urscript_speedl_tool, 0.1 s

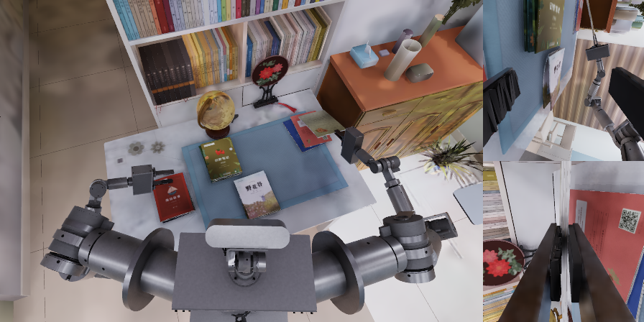R 528 1223 820, -31 39 87, 10 92 -38, 5. L -301 1199 548, 91 29 29, 24 -95 19, 67. Camera 1358, 2 88 47, 100 -2 0

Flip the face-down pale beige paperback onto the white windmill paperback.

speedl(in_tool([-0.148, -0.094, -0.111, 0.38, -0.02, -0.16]), a=5) # right
rq_move(255) # right
speedl(in_tool([0.000, 0.000, 0.000, 0.00, 0.00, 0.00]), a=5) # left
rq_move(79) # left
